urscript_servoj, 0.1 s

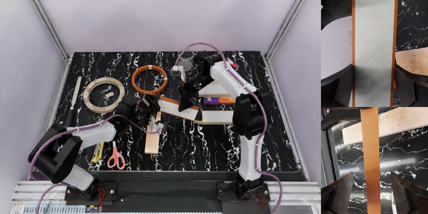R joints 20 120 104 -70 -50 -45, 333 -62 142, -21 75 -63, 86 -16 -47, 63. L joints -35 86 37 24 22 87, 339 41 136, 49 -78 -39, -39 20 -90, 65. Camera -174 7 949, 52 2 -85, 1 -100 -2
servoj([0.3404, 2.0911, 1.8230, -1.2224, -0.8806, -0.7936]) # right
rq_move(71) # right
servoj([-0.6046, 1.4988, 0.6445, 0.4210, 0.3794, 1.5112]) # left
rq_move(65) # left

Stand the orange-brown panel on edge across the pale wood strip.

servoj([0.3532, 2.0287, 1.7308, -1.0609, -0.8966, -0.7546]) # right
rq_move(72) # right
rq_move(185) # left
